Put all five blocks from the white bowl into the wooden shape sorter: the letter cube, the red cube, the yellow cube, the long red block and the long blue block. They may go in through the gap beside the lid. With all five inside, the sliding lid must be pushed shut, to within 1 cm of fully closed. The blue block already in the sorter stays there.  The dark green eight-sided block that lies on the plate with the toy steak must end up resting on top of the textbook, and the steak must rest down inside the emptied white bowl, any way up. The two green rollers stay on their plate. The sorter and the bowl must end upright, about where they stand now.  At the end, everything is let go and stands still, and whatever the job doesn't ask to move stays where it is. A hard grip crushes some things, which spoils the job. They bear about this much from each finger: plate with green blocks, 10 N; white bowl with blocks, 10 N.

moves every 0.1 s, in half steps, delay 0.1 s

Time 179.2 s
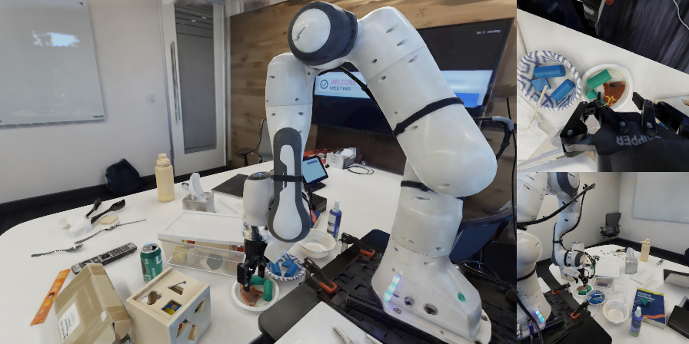C519 R502643404499600497443497418072e534476397

hold
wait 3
R498512500500512500500
R496524502500524500500
R494536500500524500500
R494544498500520500500
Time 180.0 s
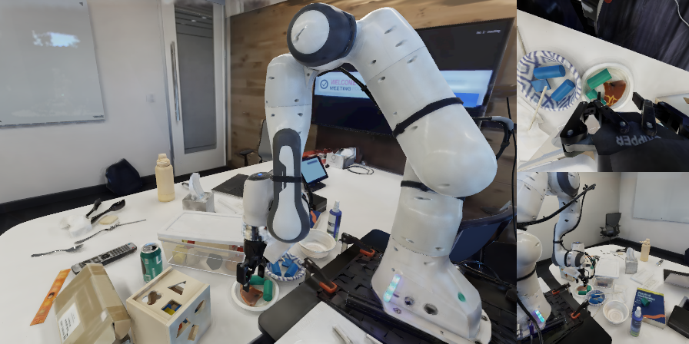C519 R502644405499600497439497421072e532477397

R494538496500514500500
R496536496500510500500
R496532498500510500500
R496528498500508500500
R496524498500508500500
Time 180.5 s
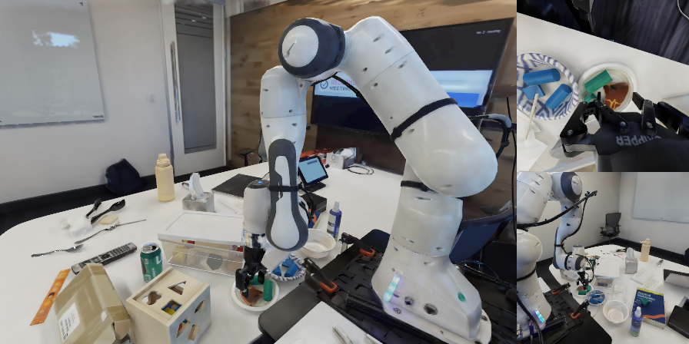C519 R502650404498600496437496422072e529482398

R496522498500508500500
R496522498500508500500
R496524498502508500500
R498522498502508500500
R498518498502508498500
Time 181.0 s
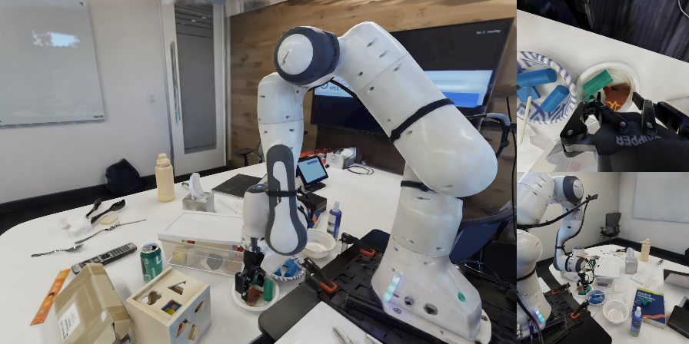C519 R501653404498600497437496422072e527485399

R498514496500508498500
R498508498500508500500
R500506498500508500500
R500504498500508500500
R500504498500508500500
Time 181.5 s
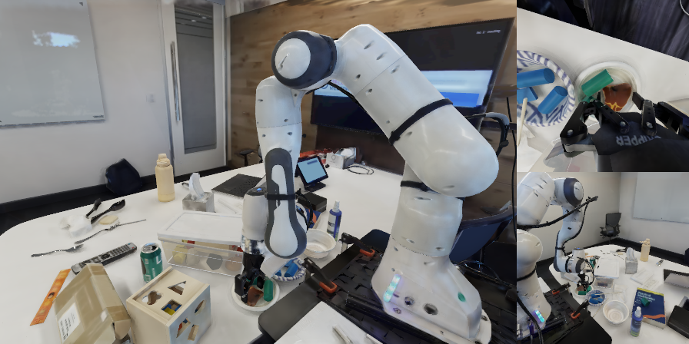C519 R501654404498600497437496422072e526487399

R500504498500508500500
R500504496
R498502494
R498502494
R498500496
